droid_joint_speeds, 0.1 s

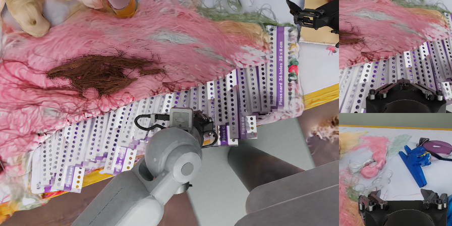R joints -94 81 33 119 5 -31 -5, 416 -218 169, 81 10 -58, 13 -99 2, 89. L joints 61 -33 23 -127 -82 42 -49, 229 118 127, 26 -25 -93, -38 -91 14, 0. Camera 211 134 872, 6 8 -100, -33 -94 -9

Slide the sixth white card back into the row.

[0.00, 0.00, 0.00, 0.00, 0.00, 0.00, 0.00, 0.00, -1.11, -0.19, 1.27, 0.18, -0.96, -0.01, -0.33, 1.00]
